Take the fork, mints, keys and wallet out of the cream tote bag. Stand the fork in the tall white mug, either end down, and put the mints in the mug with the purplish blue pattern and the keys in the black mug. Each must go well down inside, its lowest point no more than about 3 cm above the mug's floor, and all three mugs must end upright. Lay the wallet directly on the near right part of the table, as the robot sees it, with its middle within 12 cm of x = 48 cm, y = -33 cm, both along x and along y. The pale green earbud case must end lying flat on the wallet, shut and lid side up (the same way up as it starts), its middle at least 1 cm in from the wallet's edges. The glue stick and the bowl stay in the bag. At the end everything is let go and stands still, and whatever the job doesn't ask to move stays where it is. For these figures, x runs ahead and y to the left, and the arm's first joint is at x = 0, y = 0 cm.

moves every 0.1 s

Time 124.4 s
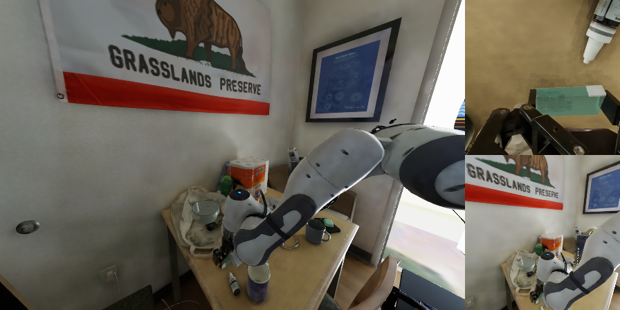C512 R497642372490598517421502439075e586511314

R493510497501498504490
R493511497501498503490
R493509496501498503490
R492506497501498503490
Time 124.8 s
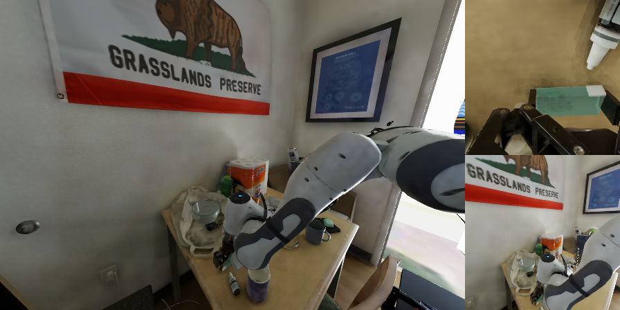C512 R497644372490598517421502439075e586512314

R491502497501498504490
R490501497501498504490
R490500497501498504490
R491501497501498503490
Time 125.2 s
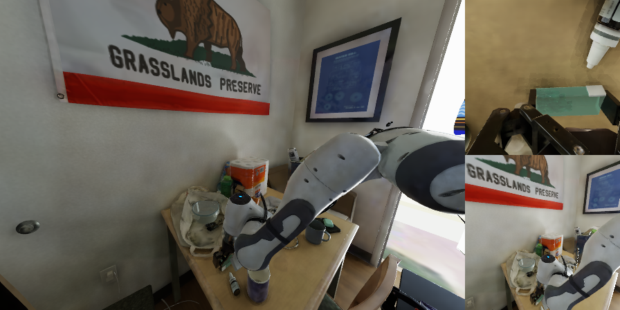C512 R496645372488598518421502439075e586513314

R493501496501498502490
R495501496
R497501498
hold
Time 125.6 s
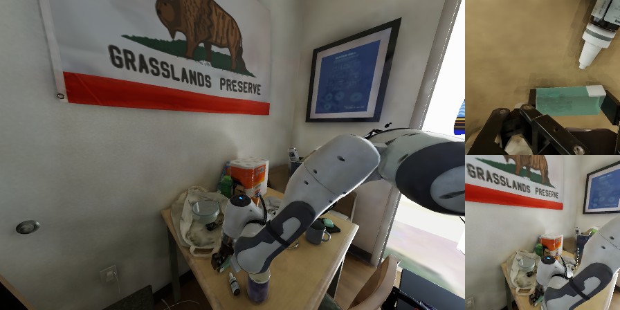C512 R495645371487597518421501438075e585513314

hold
hold
hold
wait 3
R501499501500500500514
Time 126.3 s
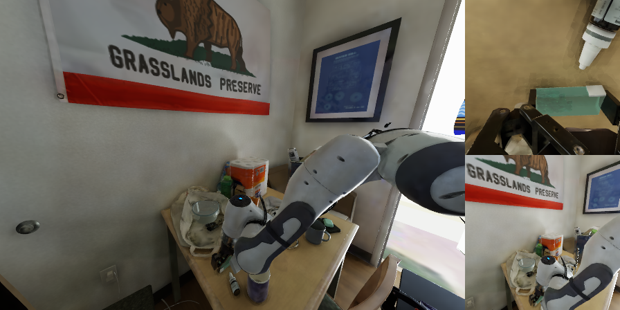C512 R495645371487597518422501438075e585513314

R501499501500500500513
R500499501500500500513
R500499501500500500507
hold
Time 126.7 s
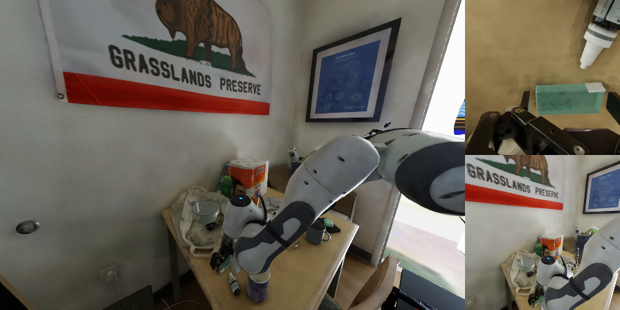C512 R495645371487597518422501438088e586513314

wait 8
R501487499
R501475499499501500500
R501473499495508501500
R504475497490515500500
R506482496486522501500
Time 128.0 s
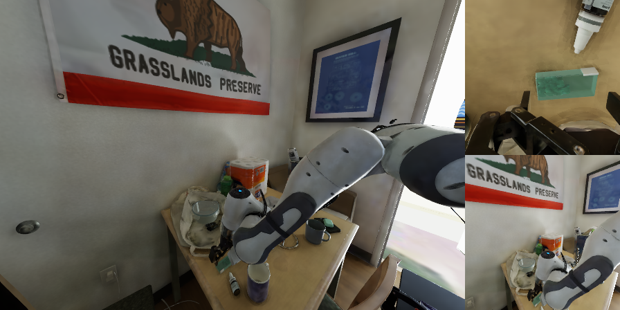C512 R494639372487598516418498443088e587510315

R506488496484525501500
R505493496484526502500
R504496496483526502500
R504498495483526502500
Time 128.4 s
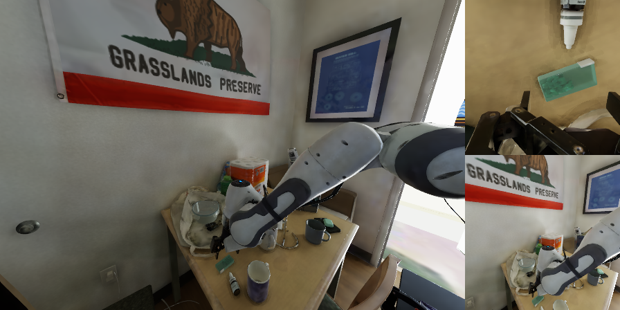C512 R496637373487599506407490465088e589509318

R503499494483526501500
R502499495483526501500
R501500495483526502500
R500501495483526502500
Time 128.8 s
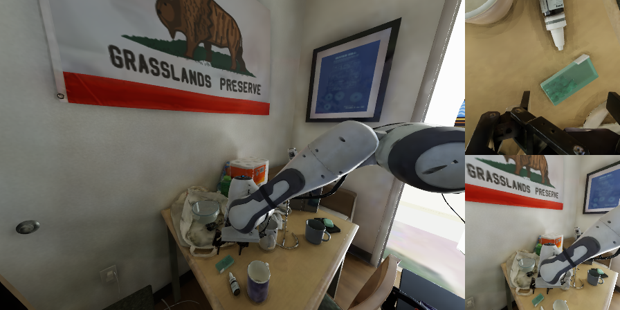C512 R497636373486599495402485490088e591509321

R500502496483526502500
R500503497483527502500
R500504497483527502500
R500505498483527502500
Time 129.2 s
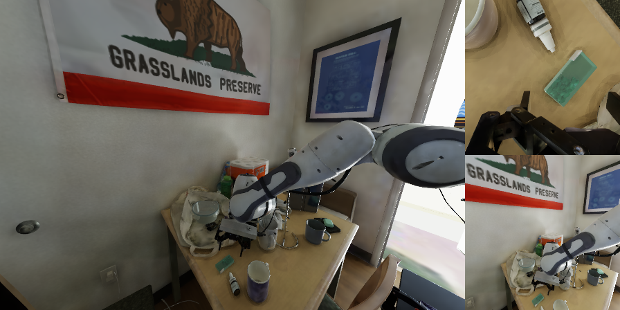C512 R499635374481597485403484516088e593509325

R500505498483526501500
R499505498483526501500
R499504498483526502500
R498505497483527502500
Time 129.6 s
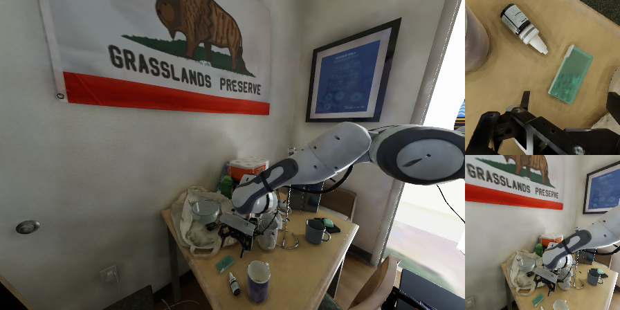C512 R500636375475594477410486541088e594510328

R498505497483527502500
R499508496483527502500
R500511496482526502500
R501514495485522501500
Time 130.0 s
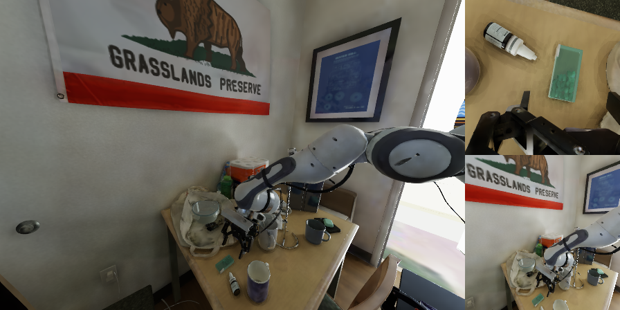C512 R500637376466590471423492563088e596511331

R501515494488518501500
R499514493490514500500
R498513493491513500500
R497513494492512500500
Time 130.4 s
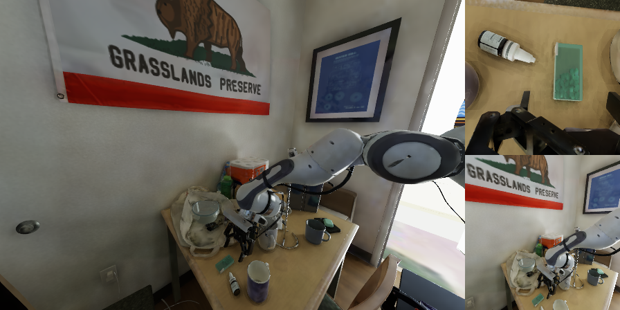C512 R500640376463587468431497572088e596513333

R497513495493511501500
R497510497495509501500
R497508498496507501500
R497506498497506500500
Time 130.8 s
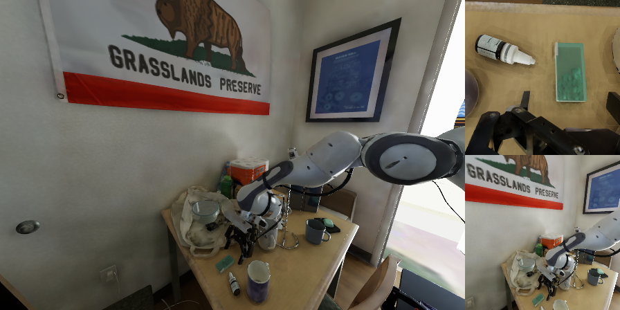C512 R500642375461586466434500575088e596514334

R497505498498505500500
R496504498498505500500
R497504498498505500500
R497504498498504500500
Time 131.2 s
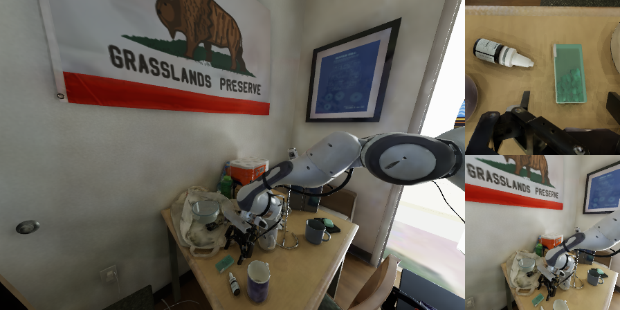C512 R500642375460585466436501577088e596515334

R499504499
R499503499
hold
hold
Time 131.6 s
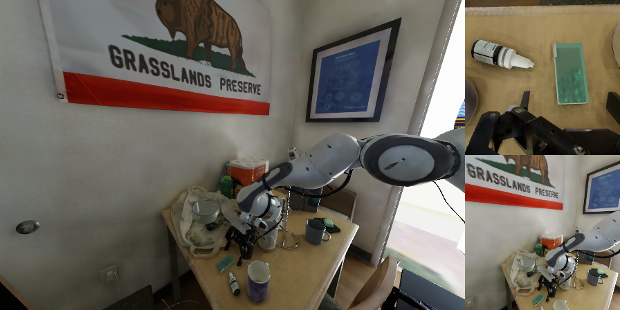C512 R500643374459585466438501578088e596515334

hold
hold
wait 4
R501500501501499500460
R501500501501499500460
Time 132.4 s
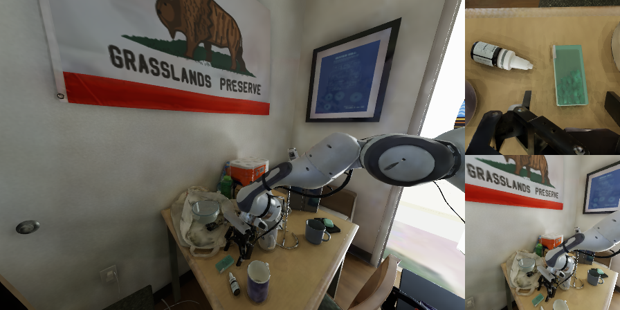C512 R499643374459585466438501578080e596515334

R501500501501499500460
R501500500500499500460
R501500500500499500460
R501500500500499500460
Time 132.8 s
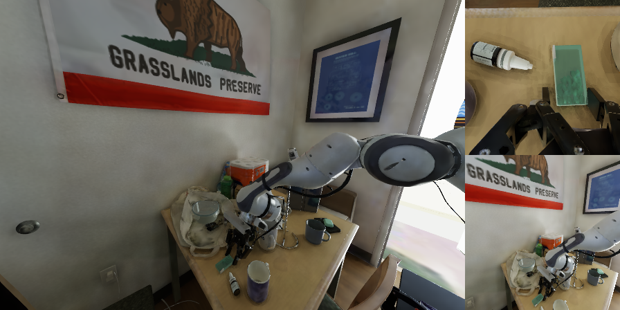C512 R499643374459585466438501578044e596515334

R501500500500499500460
R501500500500499500461
R501500500500499500465
R501500500500499500465
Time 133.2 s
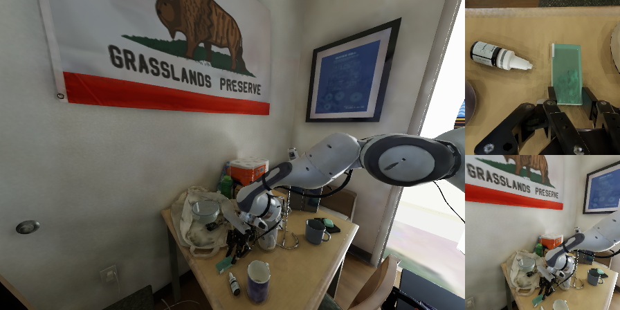C512 R499643375459585466438501578035e596515334

R501500500500499500465
hold
hold
hold
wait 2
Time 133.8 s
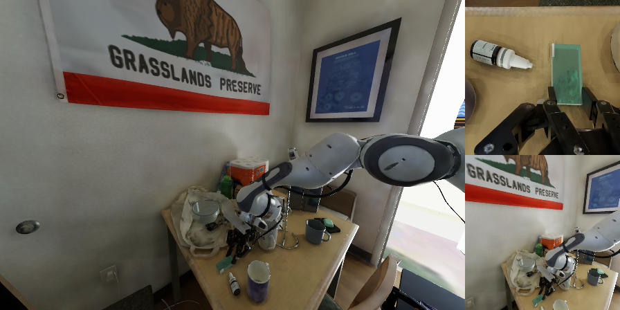C512 R499643375459585466437501578035e596515334

hold
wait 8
R501484499
R501469499
R504455497505500493490
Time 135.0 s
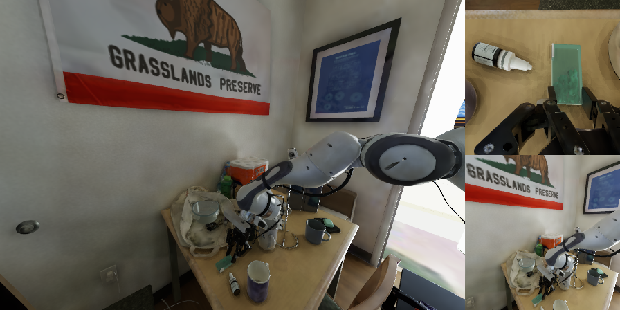C512 R499640375460585466436500577035e596514333

R509444494510501487490
R513439488514502481490
R516438482516503479490
R519439480516503478490
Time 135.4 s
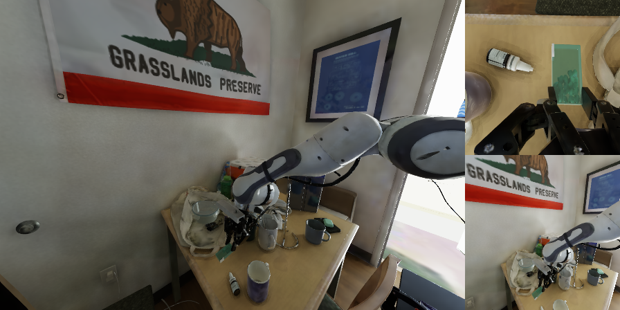C512 R499625374475594479435500576035e595504323

R522441482516503478490
R524445485516504478490
R524448487516504479490
R523454487516504480490
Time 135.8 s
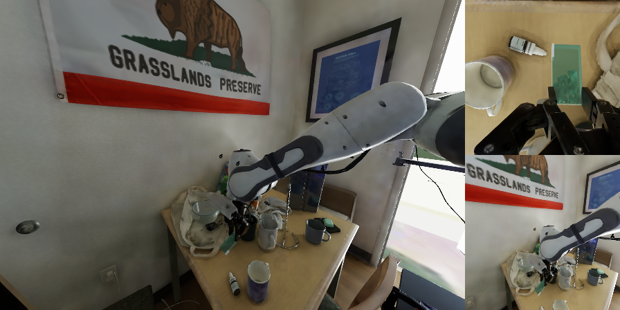C512 R504609371497600496435501576035e596496310

R521458487516503480490
R522459483516503480490
R523459480517503480490
R528470473517502481490
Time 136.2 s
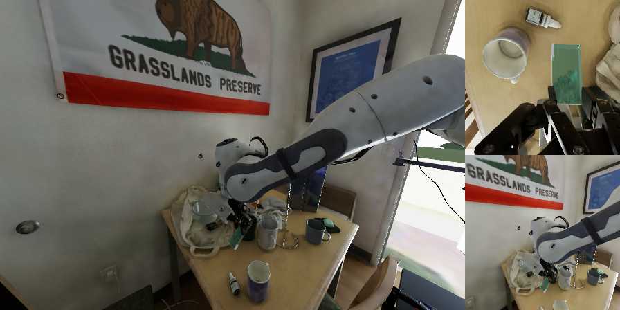C512 R510597366519597514436502577035e597493301

R532481468517502481490
R526491474512502487490
R526503475511501488490
R527508478509501489490
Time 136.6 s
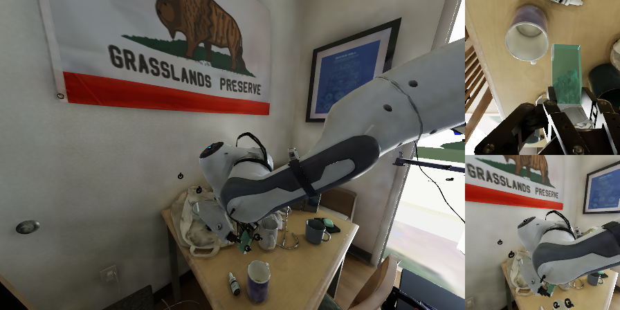C512 R517594358535590527437501578035e596492294

R527511479509501488490
R519509484507501492490
R514510487506501494490
R512510490506501495490
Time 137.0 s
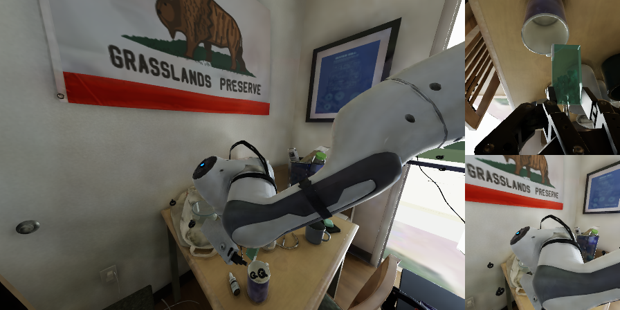C512 R522597354543584533438501578035e596492290

R512511491505500494490
R511511491505500495490
R509510491504500496490
R508509491504500496490
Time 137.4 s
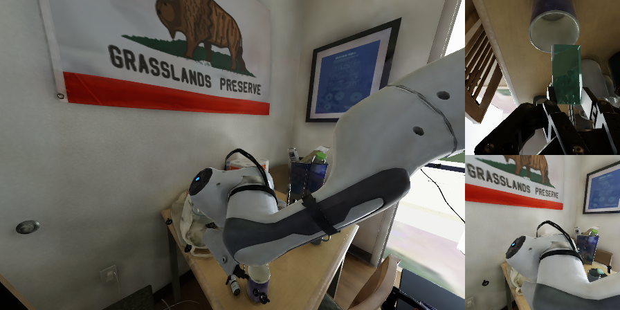C512 R525599352548580537438501578035e594493288

R507509492504500496490
R507509492504500496490
R506508493503500497490
R504506495
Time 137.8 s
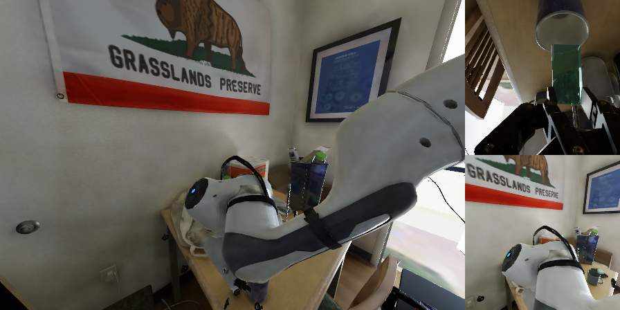C512 R527601350551577539438501578035e593495287

R503504497
R502502498
R501502498
R501502498
R501502497
R501502497
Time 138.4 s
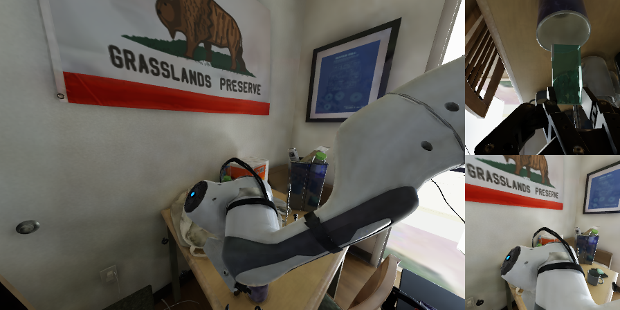C512 R527601350551576540438501579035e593495286

R501502498
hold
hold
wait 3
R498507499
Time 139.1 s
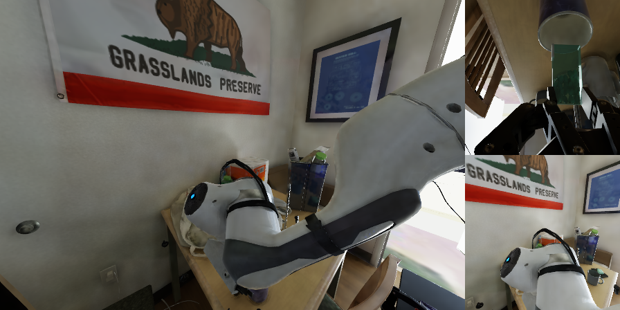C512 R527602350552576540438501578035e593495286

R499514499
R499527499
R500535500
R499533502
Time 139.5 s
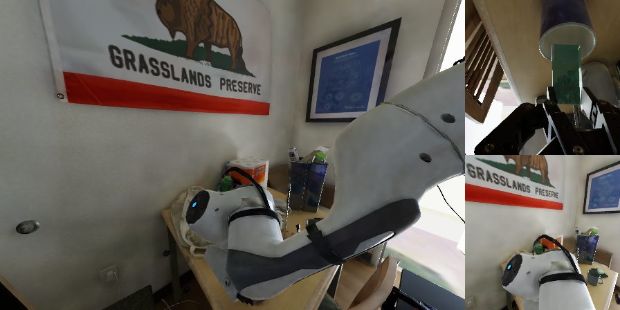C512 R527607349551576541437500578035e592496286

R499532502
R498529502
R497525501
R497522500
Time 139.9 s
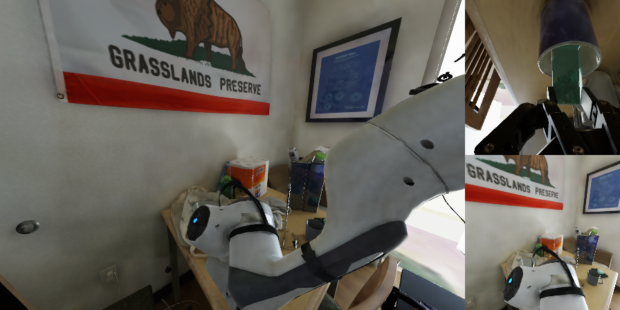C512 R528614349551575542437500577035e589499286

R497519500
R497517500
R497516500
R497516499
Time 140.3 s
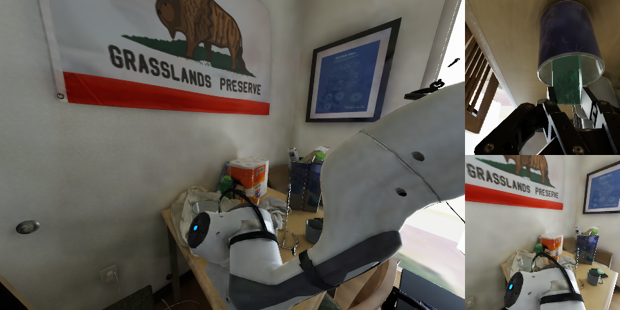C512 R528618350551575542436500577035e588501286

R497516499
R497514499
R497512499
R497509499498502501490
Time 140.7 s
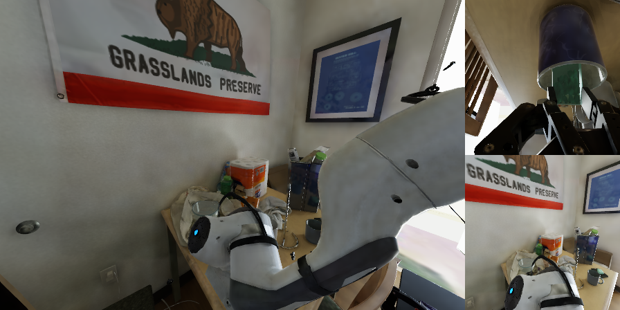C512 R528620350551575542436500577035e587502286

R496507499498502501490
R496506499498502501490
R497506498498502501490
R497505499
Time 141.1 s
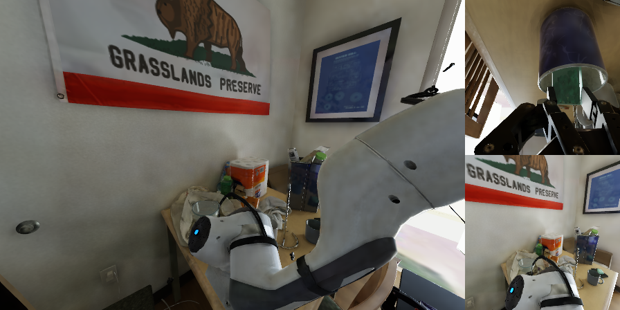C512 R528621349551576541437500578035e587502286

R497504500
R497502501
R497501501
hold
